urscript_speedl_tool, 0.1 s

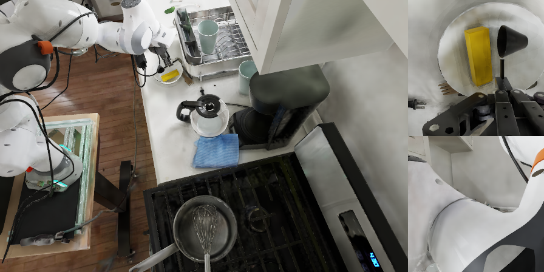R -153 886 789, 23 97 12, -36 -3 93, 3. Camera 958, 0 90 44, 100 0 0

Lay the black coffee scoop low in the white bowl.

speedl(in_tool([0.008, -0.003, 0.019, 0.00, 0.00, 0.00]), a=5)
rq_move(255)
